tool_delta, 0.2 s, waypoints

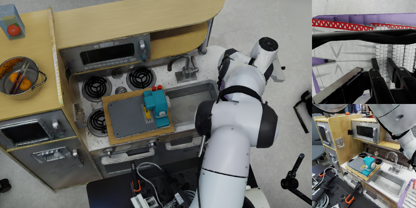R 383 1398 720, 0 100 0, 13 0 -99, 17. Camera 1462, 0 91 42, 100 0 0

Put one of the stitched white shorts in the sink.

R499507481499500500483
